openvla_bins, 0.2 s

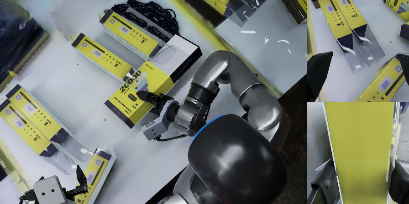R -29 -8 967, -76 -33 56, -32 -56 -76, 43. L -215 169 814, -23 -62 75, 95 -31 3, 82. Camera 1017, 0 -21 -98

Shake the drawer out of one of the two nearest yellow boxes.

130 128 119 124 137 127 0 128 128 128 128 128 128 255
